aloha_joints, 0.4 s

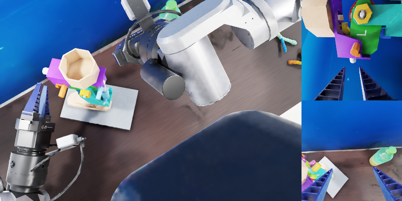R joints -94 -67 80 -134 -49 80 8, 439 -144 281, 70 0 -71, 0 -100 1, 91. L joints -7 21 -10 -83 148 38 -55, 474 108 212, 73 -66 18, 10 -15 -98, 33. Camera 136 6 878, 25 -15 -96, -52 -85 0
[-0.121, 0.367, -0.174, -1.457, 2.584, 0.661, -0.951, 0.32, -1.648, -1.173, 1.402, -2.330, -0.851, 1.388, 0.133, 0.88]

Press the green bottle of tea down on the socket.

[-0.145, 0.368, -0.186, -1.446, 2.586, 0.651, -0.954, 0.33, -1.440, -1.235, 1.507, -2.411, -0.458, 1.356, 0.236, 0.87]
